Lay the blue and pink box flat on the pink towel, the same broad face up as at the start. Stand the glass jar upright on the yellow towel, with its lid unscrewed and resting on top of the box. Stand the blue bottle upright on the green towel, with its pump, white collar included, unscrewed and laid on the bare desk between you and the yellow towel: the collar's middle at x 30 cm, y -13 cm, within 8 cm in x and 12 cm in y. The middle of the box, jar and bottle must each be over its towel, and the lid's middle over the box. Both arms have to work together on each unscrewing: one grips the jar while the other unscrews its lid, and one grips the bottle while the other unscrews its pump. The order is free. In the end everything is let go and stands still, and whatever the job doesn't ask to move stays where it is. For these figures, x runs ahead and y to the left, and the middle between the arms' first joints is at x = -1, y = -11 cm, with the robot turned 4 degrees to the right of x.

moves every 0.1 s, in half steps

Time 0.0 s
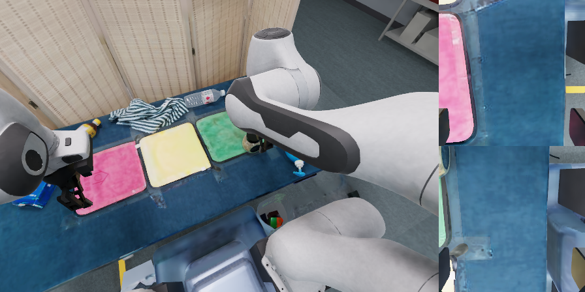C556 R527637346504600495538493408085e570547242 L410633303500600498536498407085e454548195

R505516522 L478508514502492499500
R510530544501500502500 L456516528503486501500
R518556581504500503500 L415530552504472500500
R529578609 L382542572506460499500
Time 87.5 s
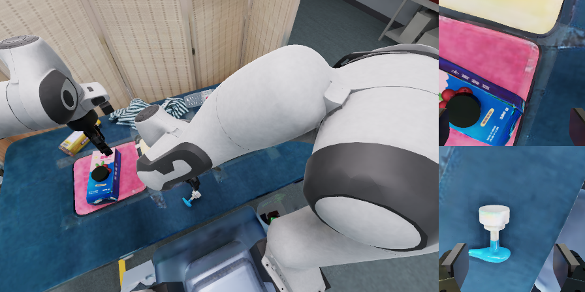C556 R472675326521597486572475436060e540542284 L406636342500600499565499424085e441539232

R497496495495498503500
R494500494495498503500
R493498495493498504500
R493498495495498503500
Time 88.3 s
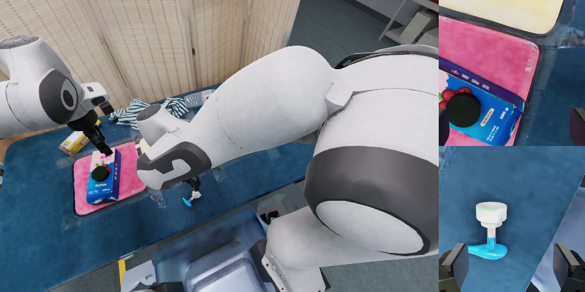C556 R472675325520597484573474437060e540542283 L406636342500600499565499424085e441539232

R496498500
R496498500
hold
hold
hold
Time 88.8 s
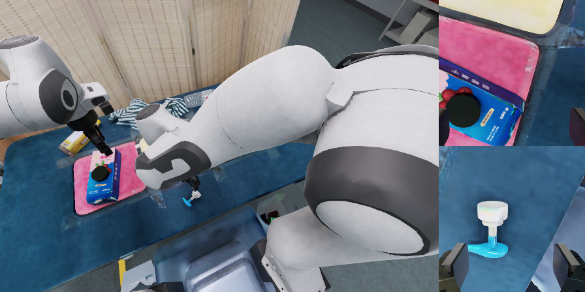C556 R472674325520597484573474437060e540542283 L406636342500600499565499424085e441539232

hold
hold
hold
hold
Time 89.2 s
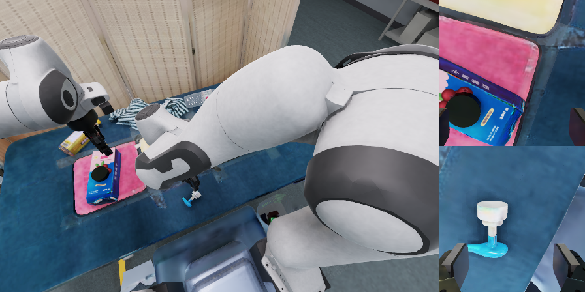C556 R472674325520597484573474437060e540542283 L406636342500600499565499424085e441539232

hold
hold
hold
hold
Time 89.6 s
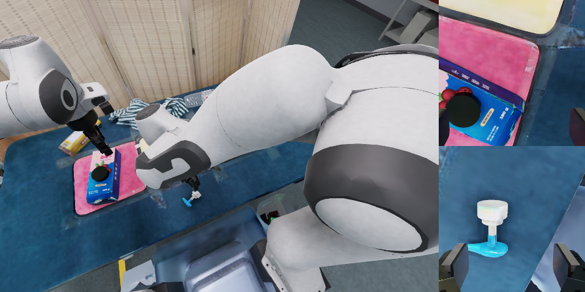C556 R472675325520597484573474437060e540542283 L406636342500600499565499424085e441539232

hold
hold
hold
hold
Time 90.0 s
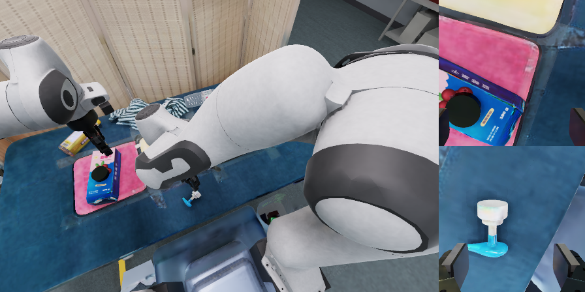C556 R472675325520597484573474437060e540542283 L406636342500600499565499424085e441539232

done
